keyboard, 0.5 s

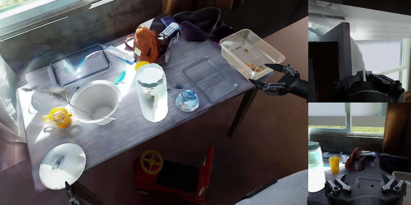R 306 607 513, -63 26 73, 75 -2 66, 90. L -390 841 218, -38 -49 79, 22 -87 -44, 6. Camera 857, -6 83 56, 100 8 0

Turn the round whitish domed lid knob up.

L> d1 f1 w1 z11
